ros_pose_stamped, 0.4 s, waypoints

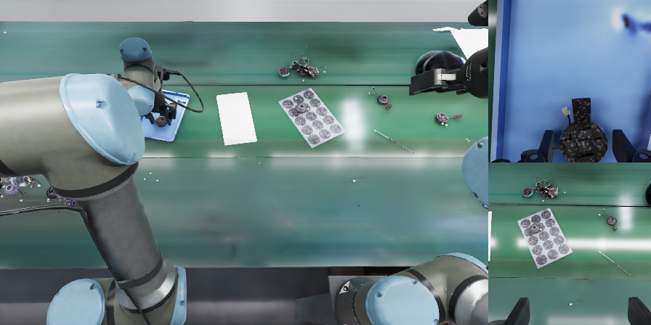R 375 -372 433, 49 1 -87, 2 -100 0, 88. L 587 273 21, 0 1 -100, -9 -100 -1, 56. Camera -2 2 872, 45 -1 -89, -1 -100 1
right_pose: {position: {x: 0.3746, y: -0.3724, z: 0.4326}, orientation: {x: -0.968, y: -0.011, z: -0.251, w: 0.003}}
right_gripper: {position: 0.0876}
left_pose: {position: {x: 0.5868, y: 0.2732, z: 0.0207}, orientation: {x: -0.999, y: 0.043, z: 0.001, w: 0.003}}
left_gripper: {position: 0.0561}

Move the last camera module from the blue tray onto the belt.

left_pose: {position: {x: 0.5860, y: 0.2732, z: 0.0188}, orientation: {x: -0.999, y: 0.044, z: 0.003, w: 0.003}}
left_gripper: {position: 0.0538}
